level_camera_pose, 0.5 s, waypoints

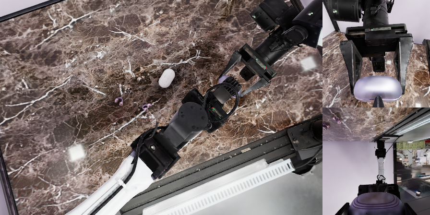R 179 575 163, -70 34 -62, 65 -3 -76, 65. L 153 558 140, 70 35 62, 66 2 -75, 0. Camera 766, 0 98 18, 100 0 0
R545644291430534438565497424065 L538639285570535562566502425000

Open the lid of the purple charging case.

R545644291430535438565497424060 L539638286571534562566502425000
